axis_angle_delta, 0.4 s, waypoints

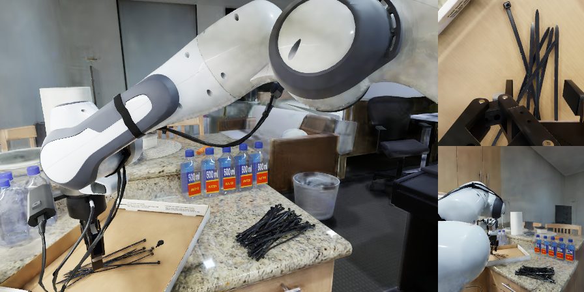R 616 456 35, 2 1 -100, 99 14 2, 59. Camera 11 435 422, 87 -43 -24, -45 -89 -2

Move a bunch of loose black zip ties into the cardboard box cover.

position: -2.9 -1.5 10.6; rotation: -0.40 0.92 -0.04 1.6; gripper: 6.0
